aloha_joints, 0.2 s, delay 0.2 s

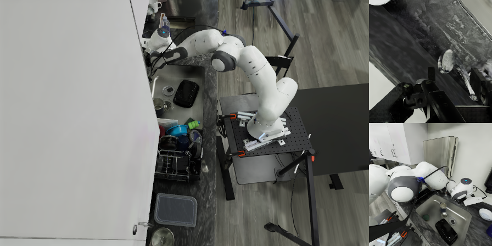R joints -45 54 8 -76 4 158 -80, 669 -535 258, 44 -21 -87, -43 80 -42, 45. Camera 524 559 1489, -5 -44 -89, -99 12 0
[-0.790, 0.948, 0.137, -1.325, 0.077, 2.762, -1.391, 0.52]

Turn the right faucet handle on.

[-0.804, 1.028, 0.148, -1.237, 0.069, 2.751, -1.433, 0.51]
